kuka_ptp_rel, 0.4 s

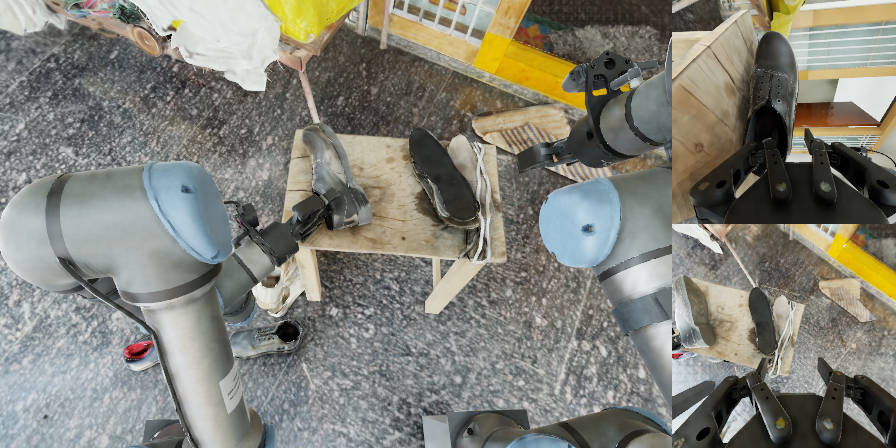R joints -79 -74 -111 -67 90 1, 465 -350 741, 29 4 -96, 15 -99 0, 77. L joints -83 -134 -138 87 35 -85, 478 3 594, 66 -75 -5, 1 -6 100, 44. Camera 134 7 1292, 39 -2 -92, -3 -100 1

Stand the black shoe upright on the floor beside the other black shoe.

R: GRIP(77.3)
L: PTP_REL {A1 -1.73, A2 -0.26, A3 1.76, A4 -1.00, A5 1.97, A6 -0.93}
L: GRIP(43.6)
